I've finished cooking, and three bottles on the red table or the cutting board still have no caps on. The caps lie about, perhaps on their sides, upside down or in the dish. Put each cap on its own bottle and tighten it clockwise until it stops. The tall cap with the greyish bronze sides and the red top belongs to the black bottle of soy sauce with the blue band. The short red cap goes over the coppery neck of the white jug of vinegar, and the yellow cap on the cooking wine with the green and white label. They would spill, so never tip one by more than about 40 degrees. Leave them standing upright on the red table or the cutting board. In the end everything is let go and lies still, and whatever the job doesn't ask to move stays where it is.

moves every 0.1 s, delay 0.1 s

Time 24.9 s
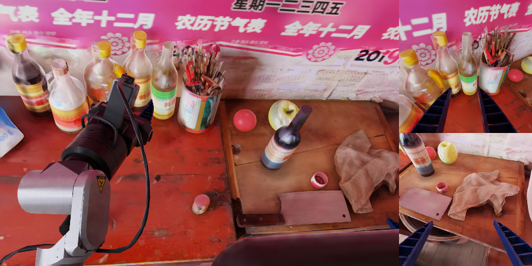C556 R645680324461557572589505545102e641620218 L491652369532532589594500466042e472644242

L510500513e498499510
L510501511501501499500e495498509
L507501508
L506501507501501499500
L506501508
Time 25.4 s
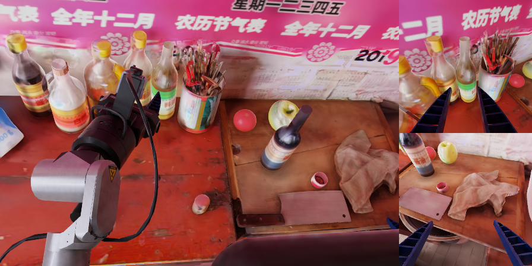C556 R645680324461557572589505545102e641620218 L494652374533530590594500465042e472644247

L507502508
L506500508501500500500
L506500507e496498505
L506501506e494498505
L504502505501501500500
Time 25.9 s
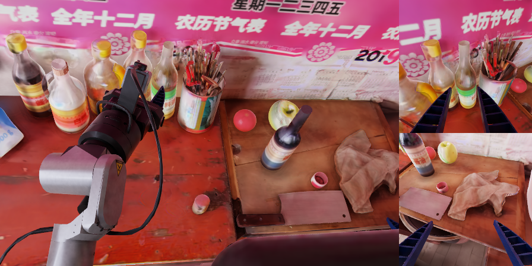C556 R645680324461557572589505545102e641620218 L496652378533529590594500466042e472644250

L504501505
L504502504
L504500504
L504501504
L504501503
